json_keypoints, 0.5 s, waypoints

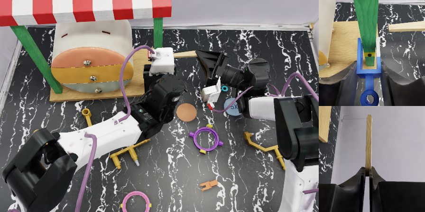R 523 -98 143, 36 93 1, -1 0 100, 8. L 440 22 157, 96 7 -27, 7 -100 0, 33. Camera -7 10 853, 44 1 -90, 3 -100 0
{"right": {"points": [480.0, -210.3, 142.3, 523.3, -98.3, 129.2, 523.1, -98.4, 156.8]}, "left": {"points": [324.6, 14.3, 189.6, 441.6, -4.0, 156.8, 437.9, 48.6, 156.8]}}

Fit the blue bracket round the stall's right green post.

{"right": {"points": [480.0, -210.3, 142.3, 523.3, -98.3, 133.0, 523.1, -98.4, 153.0]}, "left": {"points": [340.9, 15.3, 190.9, 456.7, 13.9, 158.0, 455.2, 33.8, 157.9]}}
